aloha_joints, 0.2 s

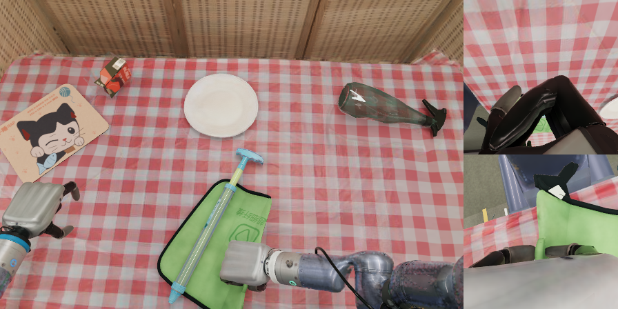R joints 79 -74 -12 -94 -103 31 17, 252 -64 75, -49 -9 -87, 24 94 -24, 8, tips -3 97 105, -20 109 138, -26 79 95, -37 81 73, -56 79 71. L joints -43 -59 2 -114 40 62 27, 383 309 136, 3 -42 -91, 100 -5 5, 53, tips 16 85 125, 31 131 140, 29 79 81, 42 79 67, 57 78 57. Camera 248 -13 861, 36 -1 -93, 3 -100 3
[-0.757, -1.033, 0.032, -1.997, 0.702, 1.086, 0.467, 0.52, 0.016, 0.085, 0.125, 0.031, 0.131, 0.140, 0.029, 0.079, 0.081, 0.042, 0.079, 0.067, 0.057, 0.078, 0.057, 1.371, -1.294, -0.206, -1.647, -1.801, 0.533, 0.303, 0.08, -0.003, 0.097, 0.105, -0.020, 0.109, 0.138, -0.026, 0.079, 0.095, -0.037, 0.081, 0.073, -0.056, 0.079, 0.071]

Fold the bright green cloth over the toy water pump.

[-0.757, -1.033, 0.032, -1.997, 0.702, 1.086, 0.467, 0.57, 0.016, 0.086, 0.124, 0.031, 0.131, 0.140, 0.029, 0.079, 0.081, 0.042, 0.079, 0.067, 0.057, 0.078, 0.057, 1.539, -1.257, -0.219, -1.653, -1.806, 0.479, 0.503, 0.00, -0.003, 0.097, 0.105, -0.020, 0.109, 0.138, -0.026, 0.079, 0.095, -0.037, 0.081, 0.073, -0.056, 0.079, 0.071]
